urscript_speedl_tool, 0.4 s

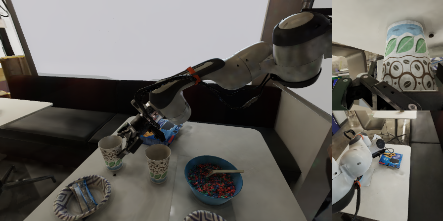R -198 393 499, -69 60 -40, 51 0 -86, 88. Camera 461, 0 41 91, 100 1 0

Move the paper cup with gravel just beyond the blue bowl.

speedl(in_tool([-0.001, 0.001, 0.002, 0.00, 0.00, 0.00]), a=5)
rq_move(0)
